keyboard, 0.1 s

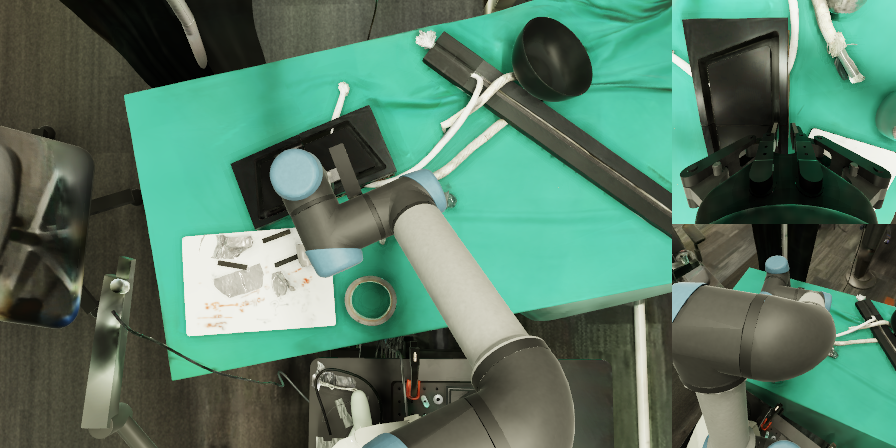R -34 1174 173, 11 99 3, 36 -1 -93, 18. Camera 1218, -1 99 10, 100 1 0

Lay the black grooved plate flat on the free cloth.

> f3
